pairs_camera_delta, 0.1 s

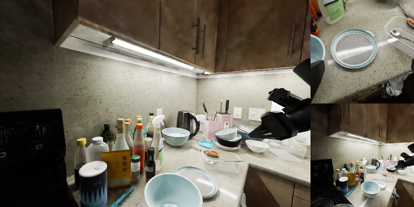R 314 86 356, -36 55 75, 89 -2 45, 86. Camera 406, 2 -99 -10

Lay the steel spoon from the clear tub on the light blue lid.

position x=+5 y=+4 z=+9 rotation rx=+0.0 ry=-0.4 rz=-0.4
